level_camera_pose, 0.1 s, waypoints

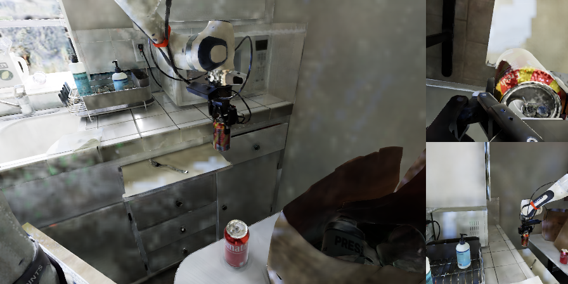R 20 344 698, -1 100 -1, -55 1 83, 66. Camera 576, -2 50 87, 100 3 0
R505586424499600499445501583066

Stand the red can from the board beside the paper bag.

R507585423500600499445500584066
